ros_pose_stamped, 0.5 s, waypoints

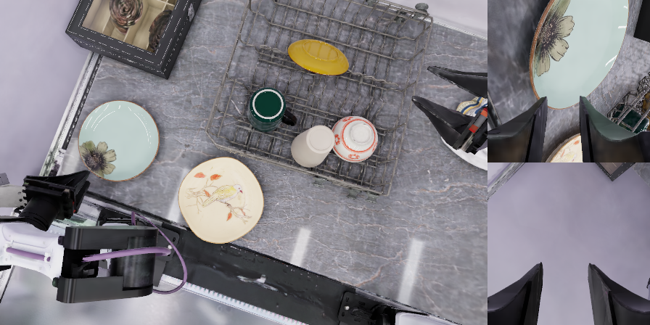R 370 -100 430, 49 71 -51, -70 -2 -71, 39. L 86 443 90, 69 18 -70, 71 -3 70, 26. Camera 149 86 878, 11 4 -99, 32 -95 0
right_pose: {position: {x: 0.3703, y: -0.1002, z: 0.4295}, orientation: {x: -0.714, y: 0.493, z: 0.000, w: 0.496}}
right_gripper: {position: 0.0393}
left_pose: {position: {x: 0.0861, y: 0.4429, z: 0.0897}, orientation: {x: 0.636, y: 0.667, z: 0.330, w: 0.205}}
left_gripper: {position: 0.0261}

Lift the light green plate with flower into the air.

right_pose: {position: {x: 0.3706, y: -0.1001, z: 0.4298}, orientation: {x: -0.714, y: 0.493, z: 0.000, w: 0.497}}
right_gripper: {position: 0.0399}
left_pose: {position: {x: 0.0832, y: 0.4289, z: 0.0815}, orientation: {x: 0.631, y: 0.669, z: 0.316, w: 0.234}}
